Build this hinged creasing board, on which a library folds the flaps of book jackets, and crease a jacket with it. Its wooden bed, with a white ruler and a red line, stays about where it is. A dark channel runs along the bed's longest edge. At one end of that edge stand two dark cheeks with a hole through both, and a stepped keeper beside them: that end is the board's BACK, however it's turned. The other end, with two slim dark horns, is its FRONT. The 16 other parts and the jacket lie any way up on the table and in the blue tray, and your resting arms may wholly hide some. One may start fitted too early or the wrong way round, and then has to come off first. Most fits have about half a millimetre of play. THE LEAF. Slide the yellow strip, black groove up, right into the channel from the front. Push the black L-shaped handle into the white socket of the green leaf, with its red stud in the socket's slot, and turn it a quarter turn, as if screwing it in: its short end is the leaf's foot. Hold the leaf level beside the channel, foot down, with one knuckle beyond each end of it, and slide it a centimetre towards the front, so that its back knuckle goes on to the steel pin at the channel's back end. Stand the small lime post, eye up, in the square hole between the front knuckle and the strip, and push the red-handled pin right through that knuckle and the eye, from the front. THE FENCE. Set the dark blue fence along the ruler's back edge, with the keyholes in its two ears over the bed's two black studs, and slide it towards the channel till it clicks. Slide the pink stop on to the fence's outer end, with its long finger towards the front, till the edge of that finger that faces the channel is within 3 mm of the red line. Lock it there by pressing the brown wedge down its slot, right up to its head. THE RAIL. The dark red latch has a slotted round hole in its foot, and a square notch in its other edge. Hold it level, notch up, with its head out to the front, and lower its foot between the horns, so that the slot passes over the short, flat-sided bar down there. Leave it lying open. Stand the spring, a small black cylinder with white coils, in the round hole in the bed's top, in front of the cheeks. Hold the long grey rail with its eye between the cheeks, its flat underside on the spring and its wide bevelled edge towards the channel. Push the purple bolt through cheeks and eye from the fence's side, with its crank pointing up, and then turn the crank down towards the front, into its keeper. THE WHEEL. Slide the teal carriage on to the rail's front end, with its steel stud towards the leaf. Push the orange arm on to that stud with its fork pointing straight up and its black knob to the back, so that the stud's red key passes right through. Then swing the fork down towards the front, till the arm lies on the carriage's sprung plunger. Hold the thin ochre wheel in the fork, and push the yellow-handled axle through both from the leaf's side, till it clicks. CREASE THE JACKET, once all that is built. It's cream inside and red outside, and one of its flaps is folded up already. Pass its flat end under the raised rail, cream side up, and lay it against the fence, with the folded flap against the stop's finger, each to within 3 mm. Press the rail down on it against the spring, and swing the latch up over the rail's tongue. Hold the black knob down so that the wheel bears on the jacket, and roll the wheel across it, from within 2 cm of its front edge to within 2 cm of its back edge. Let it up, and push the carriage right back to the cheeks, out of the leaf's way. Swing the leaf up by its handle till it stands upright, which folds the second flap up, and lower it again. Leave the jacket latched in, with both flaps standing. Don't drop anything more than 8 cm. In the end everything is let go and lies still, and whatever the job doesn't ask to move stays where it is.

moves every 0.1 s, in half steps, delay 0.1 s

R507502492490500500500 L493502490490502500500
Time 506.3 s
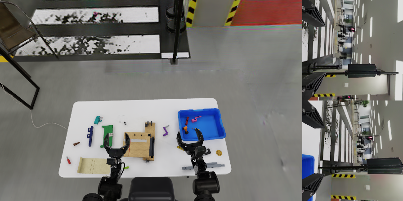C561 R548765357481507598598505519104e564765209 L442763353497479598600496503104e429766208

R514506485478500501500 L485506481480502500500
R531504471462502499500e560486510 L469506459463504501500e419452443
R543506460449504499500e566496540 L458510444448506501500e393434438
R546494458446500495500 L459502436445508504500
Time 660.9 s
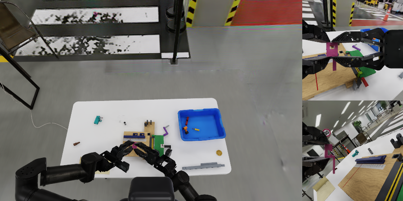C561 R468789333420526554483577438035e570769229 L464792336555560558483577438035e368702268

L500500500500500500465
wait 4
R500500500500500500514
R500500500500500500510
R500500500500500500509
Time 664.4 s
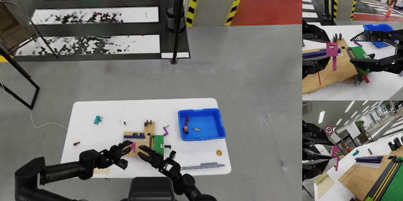C561 R472790328419525553491583445044e576767228 L460796337555567550484567428035e369701269

R370556518545472473500 L416550581448486501490
R370554518545472473500 L415552577447486503490
R398542512534476479500 L414558572444488502490
R427528510525482486500 L414560572442488504490
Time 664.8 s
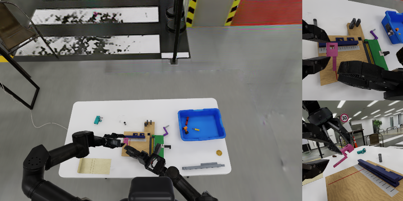C561 R449801332415526545515595474044e566771244 L445807348552583523491532406035e375701281

R465514507512492493500 L432558562455488504490
R484502502 L452556549465490504490
R494498499e509496516 L479544521478494501490
R496496501e513494518 L501528512
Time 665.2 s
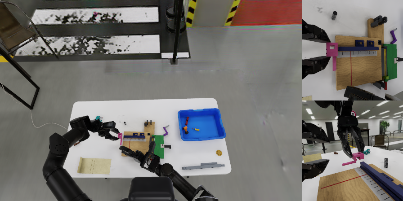C561 R443804333414526543520596482044e561771251 L433818359549587499497501400035e389709295

R496498498 L506512501
R496496498 L506502501
R497496500
hold
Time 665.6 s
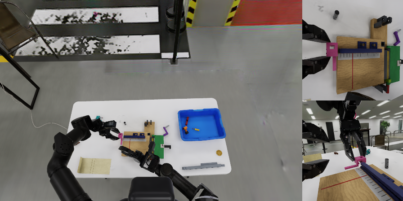C561 R442804333413526542520596482044e563770252 L433821359549587499498499400035e392712297

hold
hold
hold
hold
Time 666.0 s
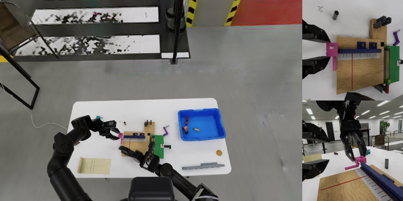C561 R442804333413526543520596482044e563770252 L434820359549587499498500400035e392712297

hold
L504502499
L508504501
L508504501
L504502502
hold
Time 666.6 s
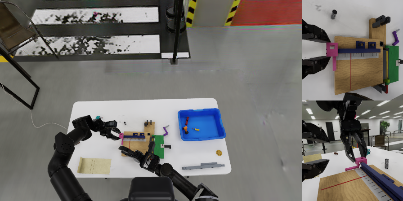C561 R442804333413526543520596482044e563770253 L435821359550587498498499400035e392712297

hold
L498500501503500500490
hold
hold
hold
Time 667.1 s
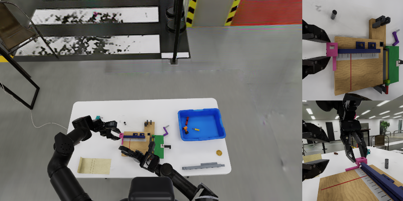C561 R442804333413526543520596482044e563770253 L435821359550587499498500400035e392712297

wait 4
L503502500
L506502501
L510500500
L514500499
